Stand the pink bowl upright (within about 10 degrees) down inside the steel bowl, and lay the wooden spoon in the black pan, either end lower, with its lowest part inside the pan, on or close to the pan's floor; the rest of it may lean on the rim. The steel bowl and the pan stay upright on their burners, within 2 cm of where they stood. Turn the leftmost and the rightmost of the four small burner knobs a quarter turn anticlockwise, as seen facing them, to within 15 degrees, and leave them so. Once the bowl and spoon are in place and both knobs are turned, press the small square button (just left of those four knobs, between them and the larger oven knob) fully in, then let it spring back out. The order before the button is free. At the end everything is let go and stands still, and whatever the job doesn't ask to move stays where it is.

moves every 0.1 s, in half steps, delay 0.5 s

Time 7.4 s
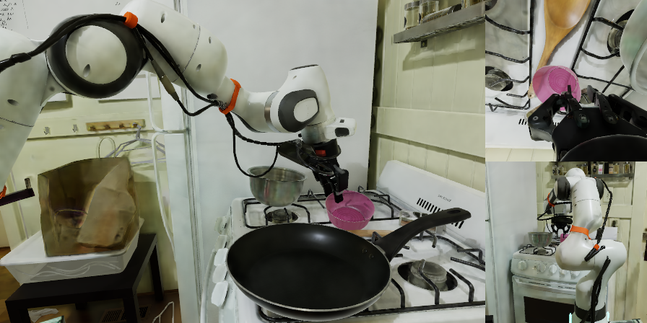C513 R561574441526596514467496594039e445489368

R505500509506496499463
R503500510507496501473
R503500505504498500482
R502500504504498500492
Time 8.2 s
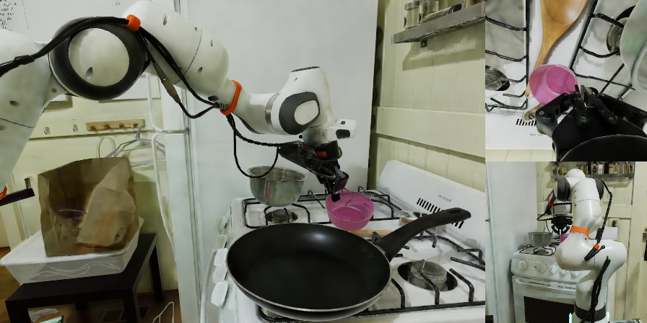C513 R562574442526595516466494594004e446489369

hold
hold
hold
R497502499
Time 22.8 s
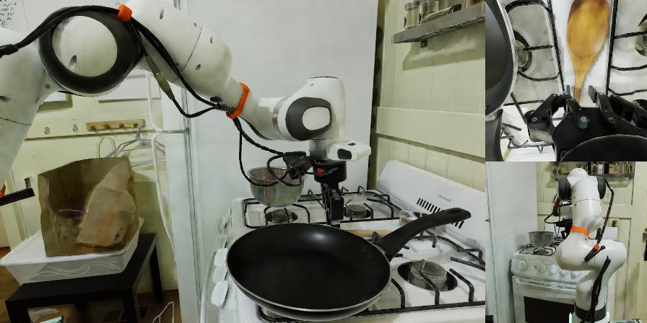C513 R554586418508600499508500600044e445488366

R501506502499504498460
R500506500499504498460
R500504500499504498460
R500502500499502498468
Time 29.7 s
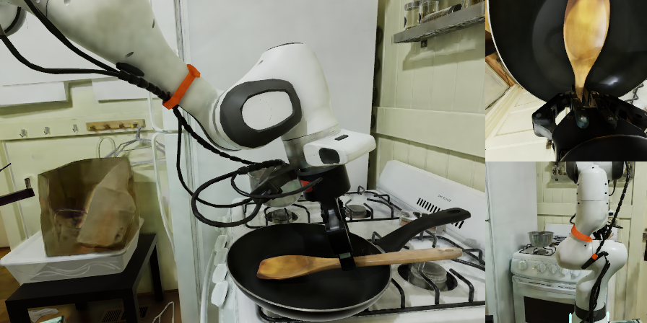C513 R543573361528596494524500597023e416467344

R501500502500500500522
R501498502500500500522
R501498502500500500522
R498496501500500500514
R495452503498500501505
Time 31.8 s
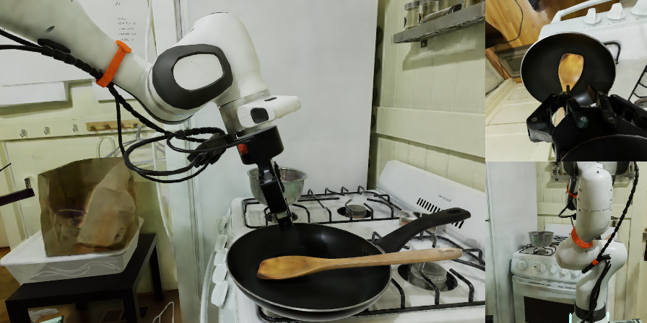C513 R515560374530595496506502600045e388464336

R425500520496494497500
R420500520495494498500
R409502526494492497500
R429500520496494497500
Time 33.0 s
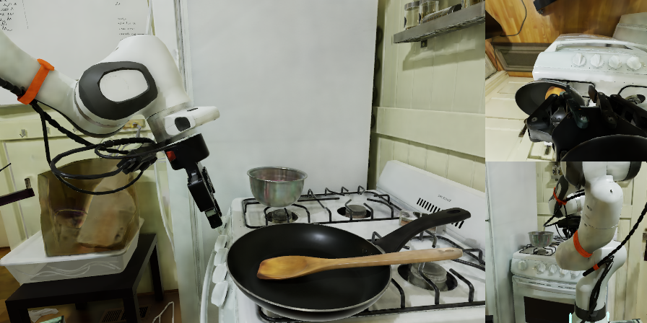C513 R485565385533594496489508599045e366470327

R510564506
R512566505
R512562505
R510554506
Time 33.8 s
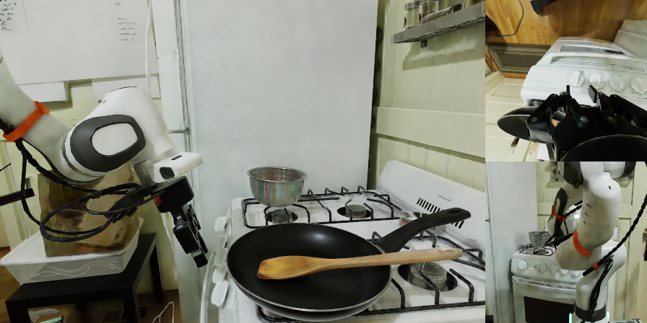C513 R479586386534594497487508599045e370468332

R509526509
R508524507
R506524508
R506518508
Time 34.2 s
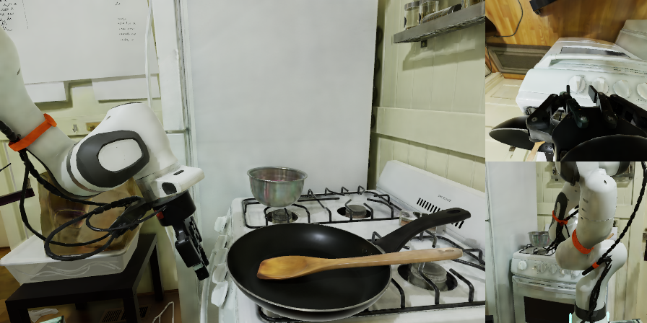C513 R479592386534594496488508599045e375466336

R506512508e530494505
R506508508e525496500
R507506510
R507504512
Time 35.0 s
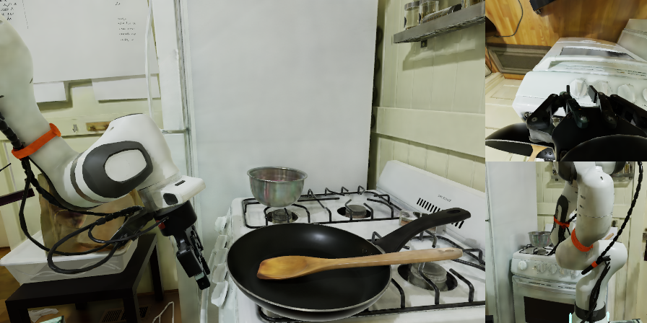C513 R480595385535594495488509599045e379465339

R505498504
hold
hold
hold
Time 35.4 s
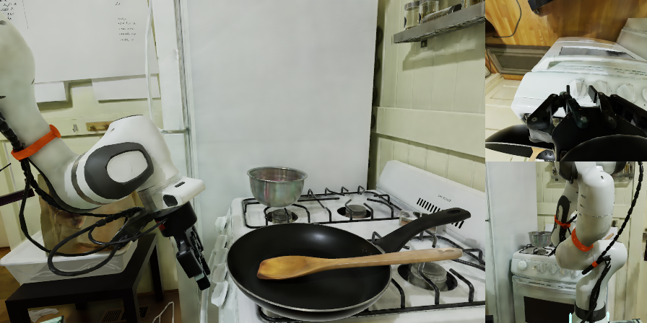C513 R480596386535594496489508599045e381465338

hold
R503510496
R507520496
R510528497
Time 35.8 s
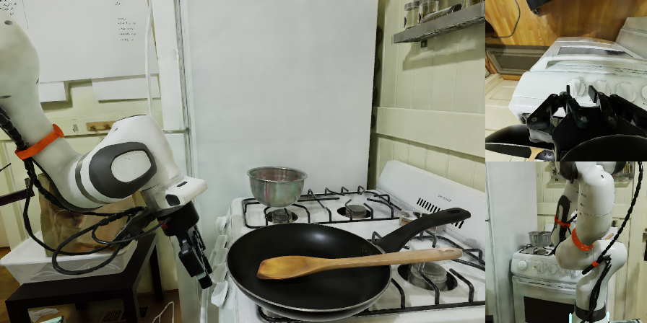C513 R481596387534594497489508599045e382465339

R512532496
R512530498
R511526499
R512522501
R512520501
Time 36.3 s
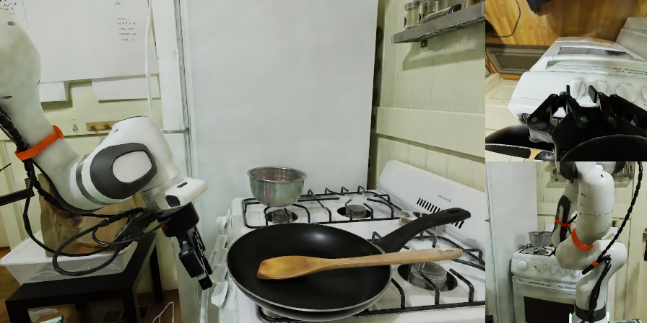C513 R481597387535594496489508599045e384465340

R512518501
R509516500
R507512501
R507508501
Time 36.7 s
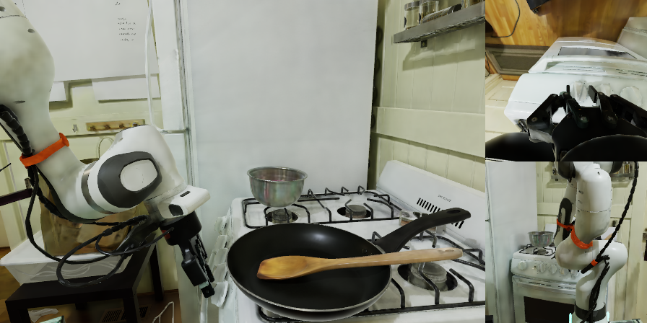C513 R482601386534594496489508599045e388464342

R504504500
R504502500500502500460
R503500501500502500460
R503500501500502500460
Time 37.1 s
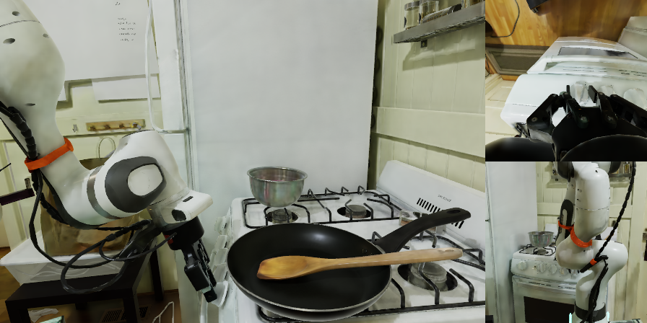C513 R483603386534594496489508599045e391464344

R502500499500500500468
R501502497500500500478
R501502497500500500485
R501502497501500502485
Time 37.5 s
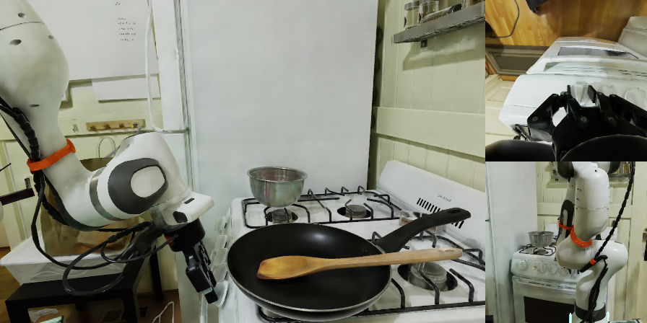C513 R483604386534594496489508599032e393464345

R501502497501500502485
hold
hold
hold
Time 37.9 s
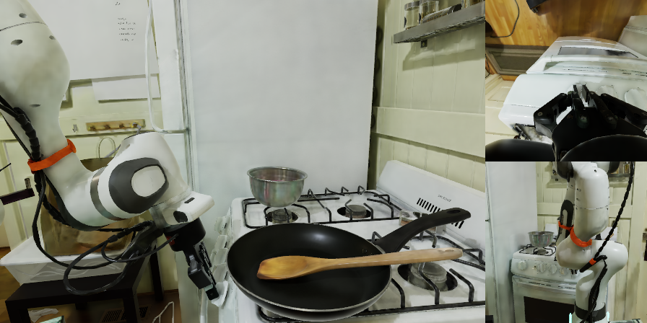C513 R483604386534594496489509599016e393464345

hold
R501502497487494500490
R501502497472488499490
R502500495458482498490
R502500495451480497490
R502500495451480497490
R502500495449480498490
R502500495449480498490
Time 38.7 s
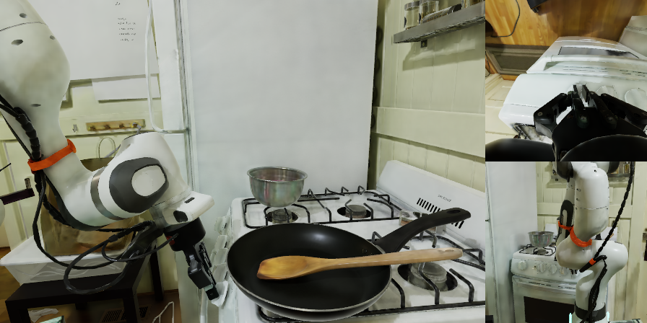C513 R483604386535593490486515598016e393464346

R503500496449480498490
R503500496448480496490
R503498496448480496490
R503498496448480496490
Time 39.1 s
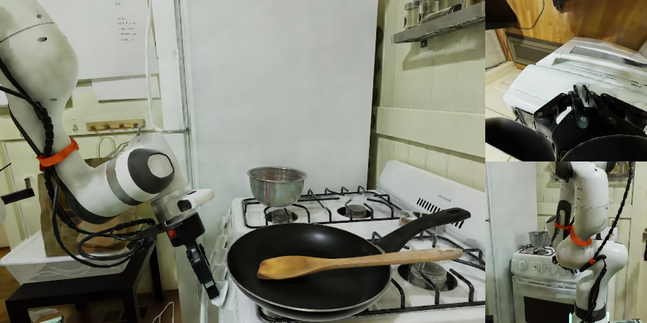C513 R483604386538589474478536591016e395464349

R503498496448480496490
R503498496448480496490
R503498496446480497490
R503498496446480497490
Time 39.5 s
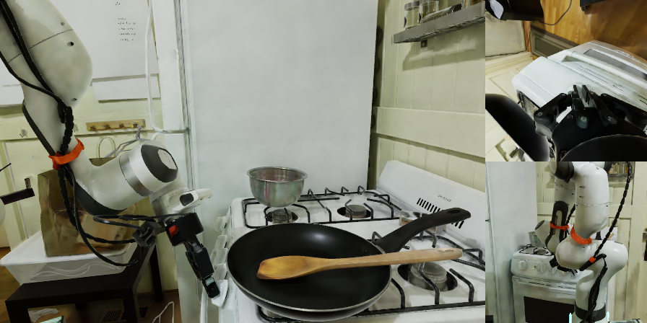C513 R483604385544579458469558576016e401465353

R504498498446480497490
R504498498446480497490
R504498498444478498490
R502498499445478500490e558542562
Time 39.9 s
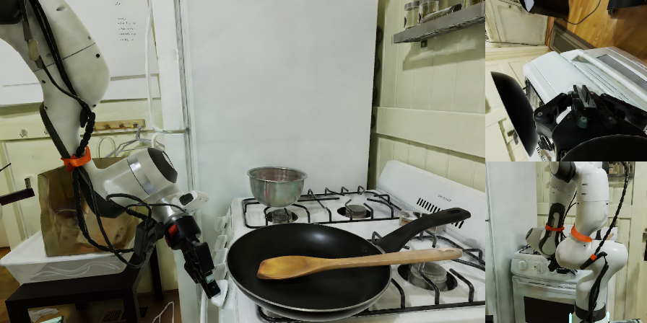C513 R484603385551566444463575555016e409467357

R502498499444478501490e552544563
R502498499444478501490
R502498499441478500490
R502498499455484501490
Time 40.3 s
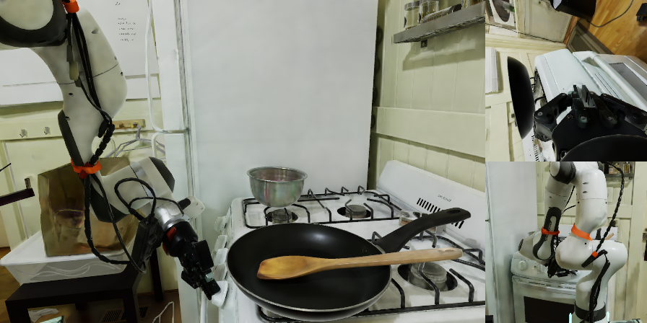C513 R484603385560547435462588528015e420472364

R502500499471492502490
R502500499484496504490
R502502499489498506490
R502502499489498506490
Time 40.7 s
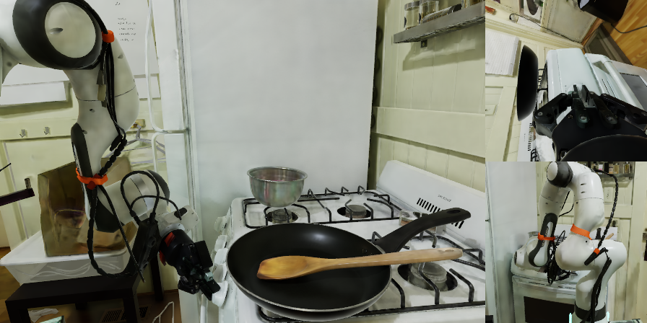C513 R484602384568530432462592502015e426477371

R502502499489498506490
R500502500491498505527
R500502500495500503527
R499502503496500502526
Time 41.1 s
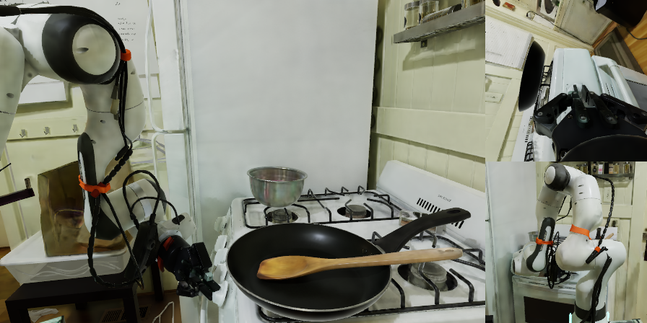C513 R484602384569525432463593496015e429480374

R498498501500502500517
R474482514501502497508
R447468528
R437464531
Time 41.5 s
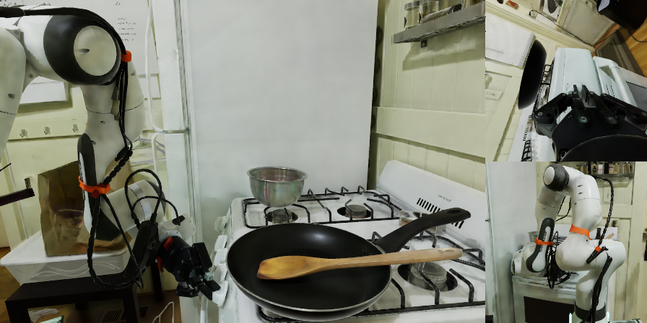C513 R484603385569524432461592492024e429481375

R444462535491490500500
R459464533480482506500
R474468532473476510500
R484474534470472512500
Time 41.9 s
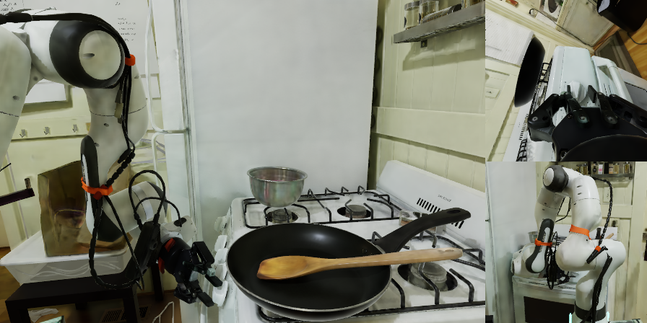C513 R483604386569525432459591491042e429482377

R490478537467466511500
R494480540467464511500
R494482540467464511500
R492482540467462511500
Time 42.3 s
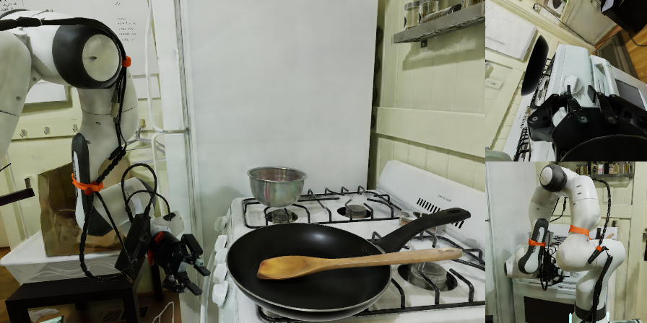C513 R476601394574523437455587479041e426482379

R492480540467462511500
R492478540465462512500
R492480540467462511500
R493480542468462513500
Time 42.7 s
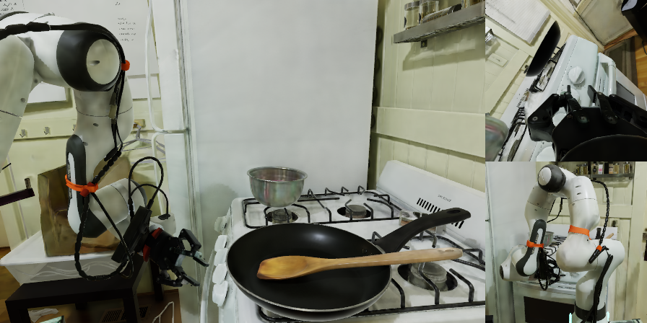C513 R475601401581520445453579460041e425482381

R491482543469462514500
R491482543469462514500
R492480540470462516500
R492476540470462516500
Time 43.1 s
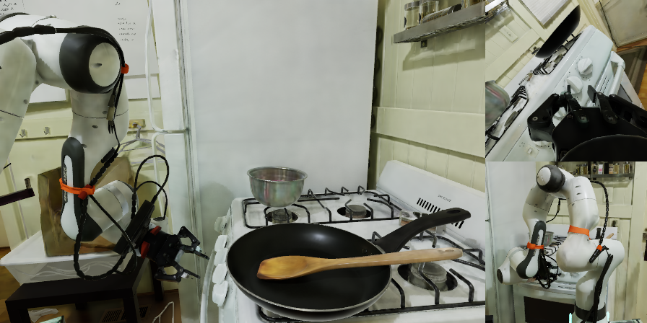C513 R475601410589519459457563435041e424482382

R493474538472460515500
R493472538472460515500
R496472534472462515500
R495472532469462514500
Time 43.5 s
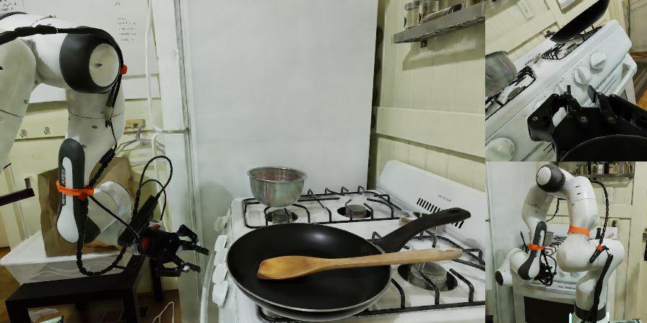C513 R474602418593521472465546418041e423481381

R495472532469462514500
R495474532470462516500
R494476531472462515500
R495474528474464514500
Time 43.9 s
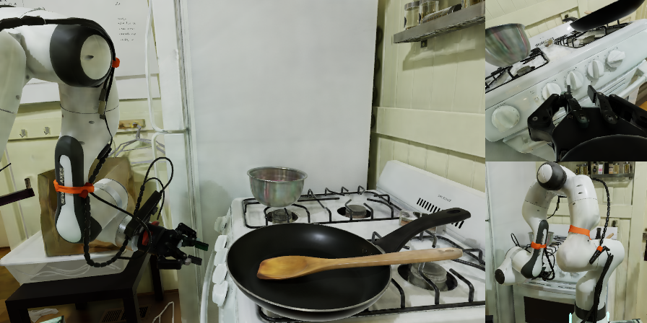C513 R474602426595527486478528407041e420479379

R494476514480472509500
R501478506487482505500
R503484501494488501500
R506488499496490502500
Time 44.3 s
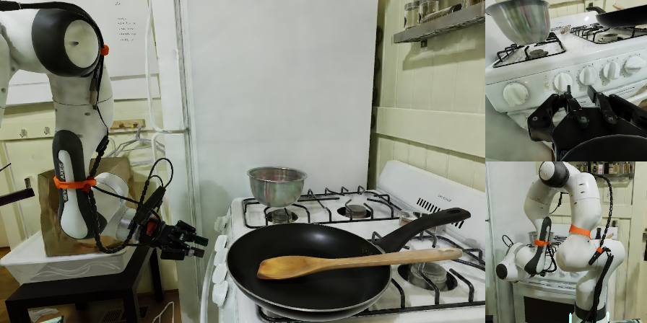C513 R473602434594535498494510401041e417476375

R507492501498492501500
R510492502499494503500
R511494503
R512494505501496502500
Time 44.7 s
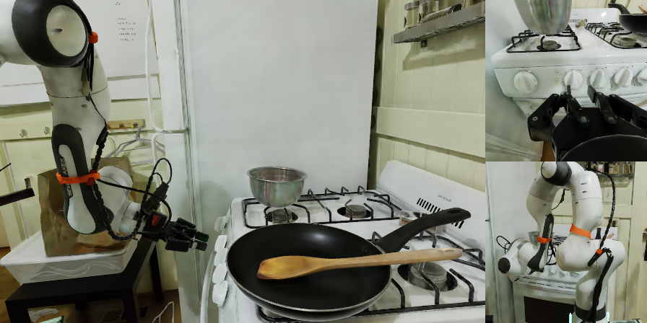C513 R474601438592538503502502400041e416474372

R508494502
R504496500
hold
R500498496
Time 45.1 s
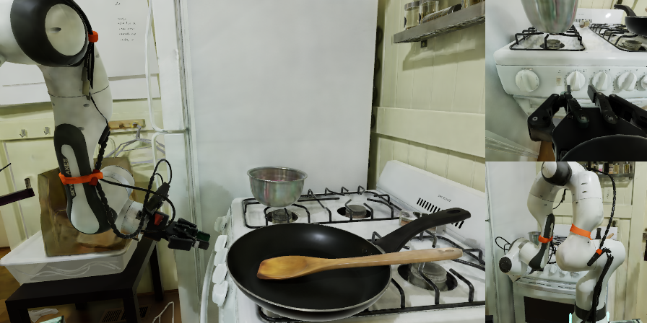C513 R475601439592539505506499400041e416474372

R500498496
R500496496
R496494497
R495494496
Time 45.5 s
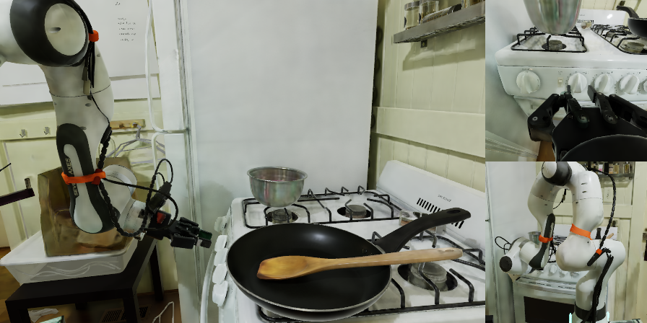C513 R476601440592539506507498400041e417474372

R495494496
R495494496
R497494495
R497496495
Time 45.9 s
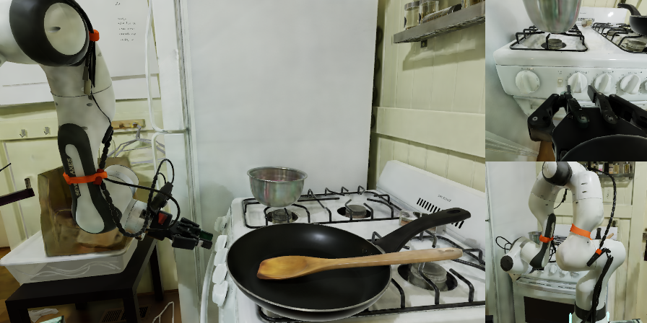C513 R477601439591540506507499400041e417474371

R500496496
hold
hold
hold
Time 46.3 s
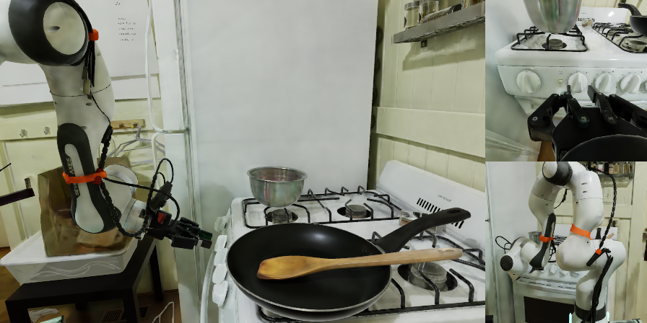C513 R476601439592540506507500400041e416473371

hold
hold
R510506502
R519510501
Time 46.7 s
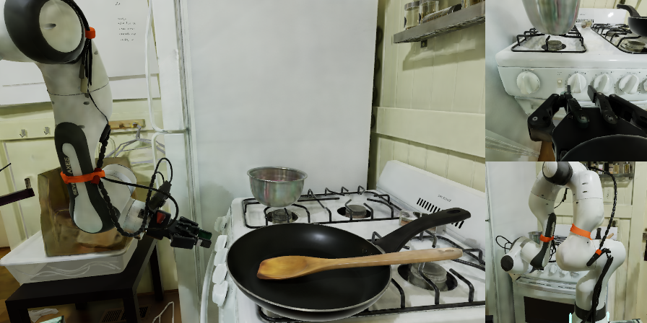C513 R476600439592539506507500400041e416473370

R522512502
R525516505
R523518506
R523522508
R522524511
R518522513
R517522514
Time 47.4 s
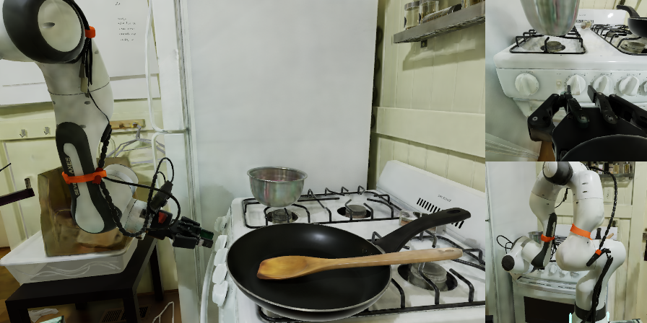C513 R479600438592539506507500400041e416473370

R515520515
R512518514
R509518513
R508518511499500503460
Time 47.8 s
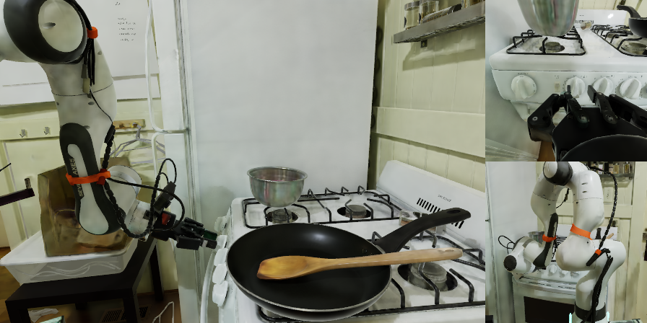C513 R481601438592539507507500400041e417473370

R508516511499500503460
R508516511499500503462
R507514510499502503472
R506512506499502503481
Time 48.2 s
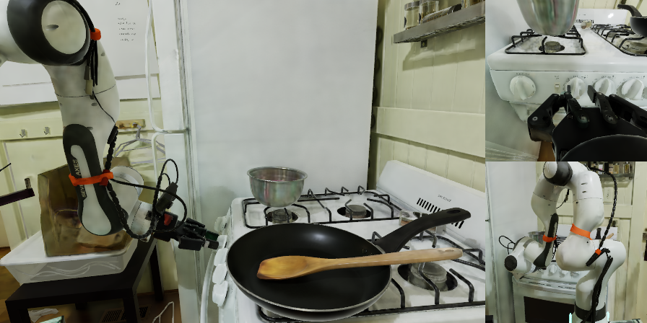C513 R481601438592539507507500400040e418474370

R505512502498502501486
R505512502498502501486
R505512502498502501486
R505512502
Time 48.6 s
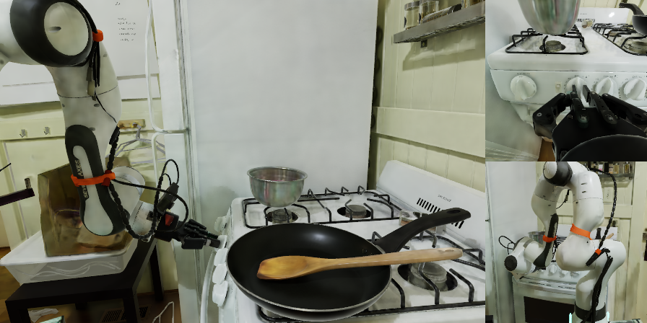C513 R482602439592539507508500400015e419474371

R505512502
R505512502
R505512502
R505512502465488498490
R505512502430472497490
R505512502404460495490
R504512500390456493490
R504512500385454493490
R506512499381452494490
R505512497381452494490
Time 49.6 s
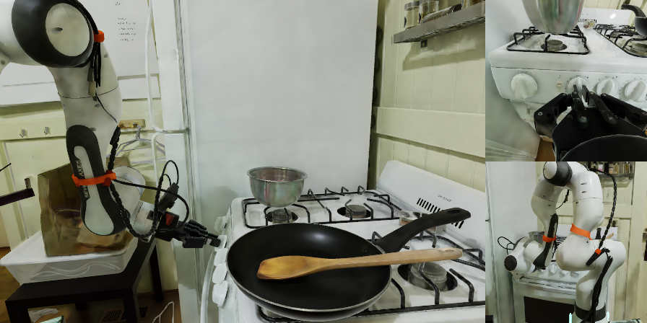C513 R482602440592539507515482403015e419474371

R505510497381452494490
R507510496381452494490
R507510496378452493490
R507508496414468496490
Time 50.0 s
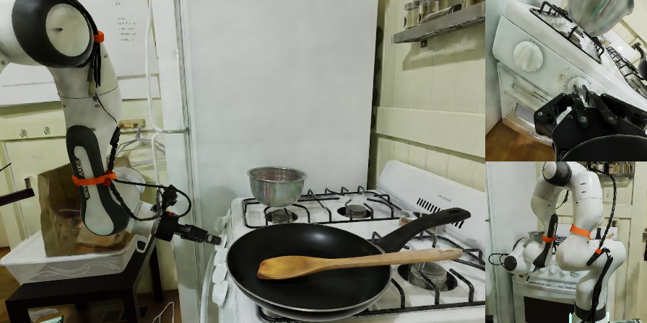C513 R481602440592539508532439428015e419474371

R507508496447482499490
R509508495473492501490
R509506495483498502490
R509506495488500502490
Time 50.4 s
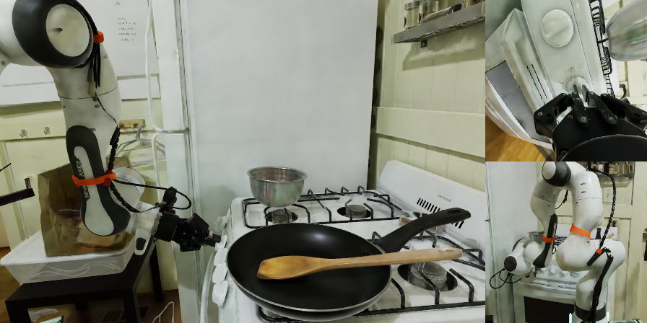C513 R481602440592539508540410484015e418475372

R509506495490500503490
R509506495492502502490
R509506495492502502490
R506506494492502502521
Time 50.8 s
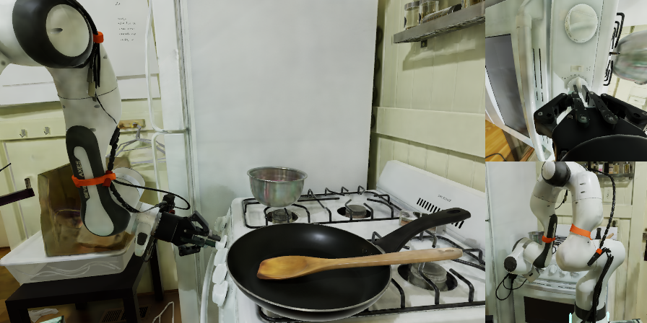C513 R481602440592539508538408505015e418475372

R506506494492502502521
R504506495492502502521
R501502497492500502512
R470490500494500501500
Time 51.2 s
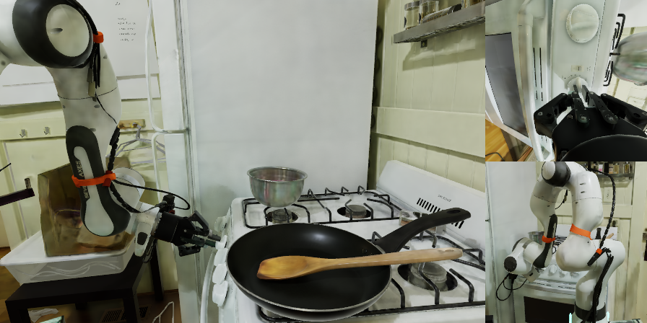C513 R481602440592539508538408505015e418475372

R446478502
R445476520497500499500
R455472538501502497500
R476474549503504496500
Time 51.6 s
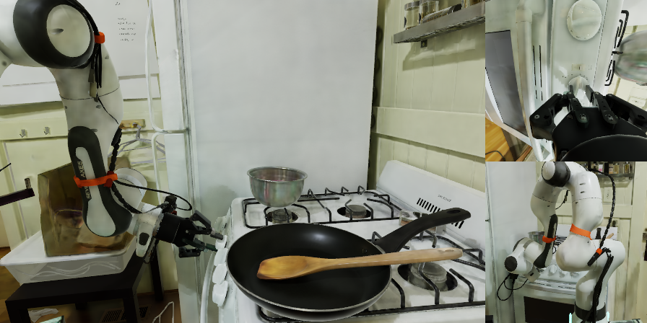C513 R483603439591540507539408506036e418475372

R492478552504506495500
R497488540501506497500
R507500526498504496465
R512508514496504497465
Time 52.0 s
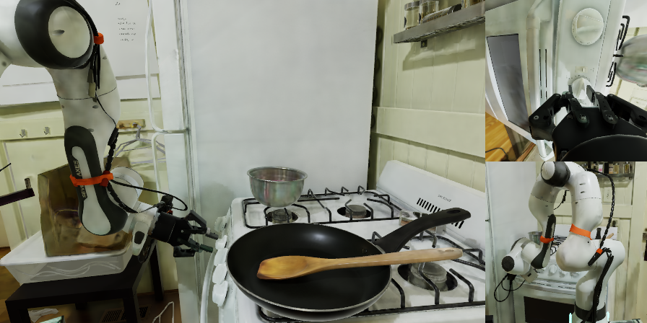C513 R477603443591542508541409506036e418475373

R515508508495504496467
R512504505495502496477
R512500505495500496486
R512498505495500496500
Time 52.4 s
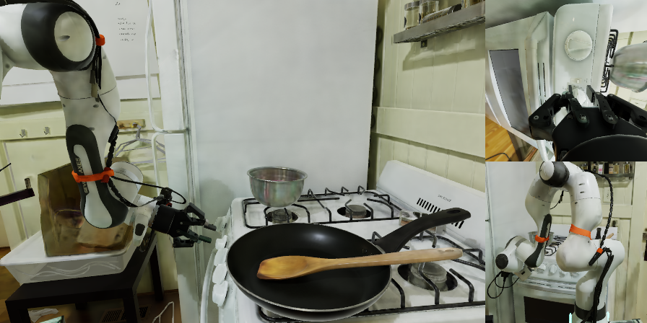C513 R477601450591541509541409502033e418476375

R515498503494498494500
R517498502494498494500
R517500502495498496500
R511498503495498496500
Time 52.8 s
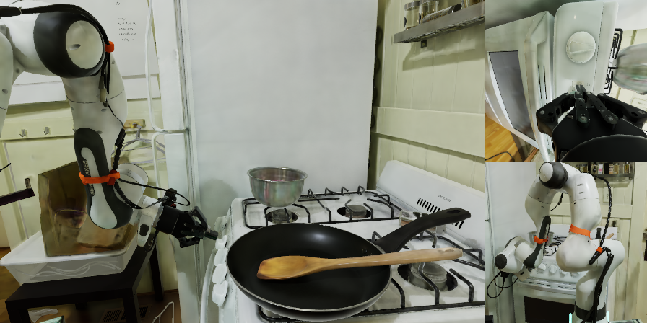C513 R479603451591542507542409501000e421478377

R506496503
R502494504
R499492503
R499492503
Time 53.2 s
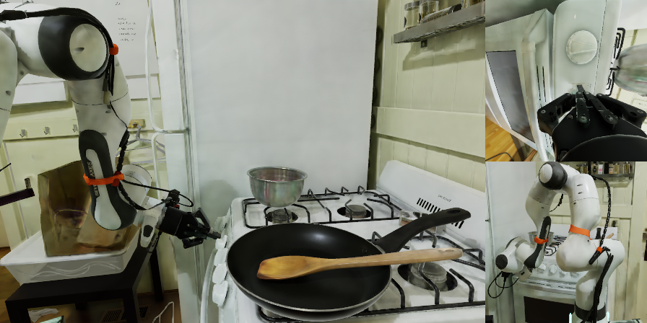C513 R482604451591541506541409501000e422479377

R498492501
R498492501
R498492501
R496494502
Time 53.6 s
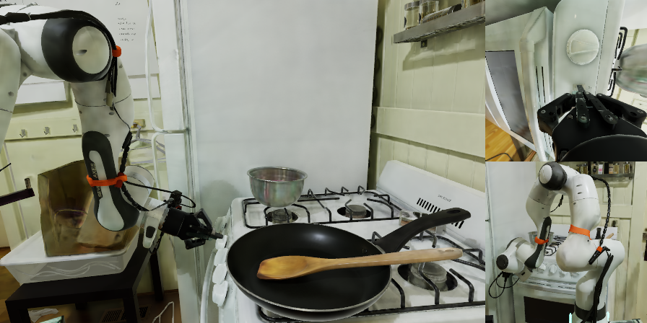C513 R483605451591541506541409501000e423479378

R497496499
R497498499
hold
hold
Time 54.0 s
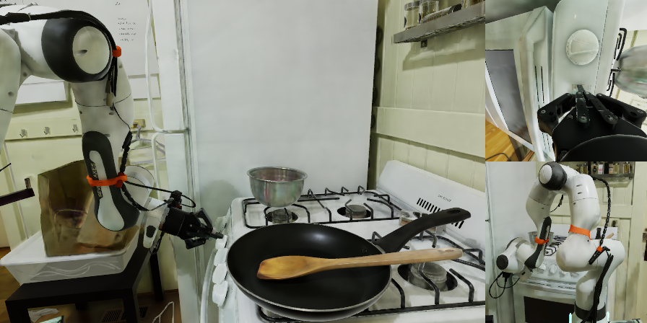C513 R483604451591540506540409503000e423479378

hold
hold
hold
hold
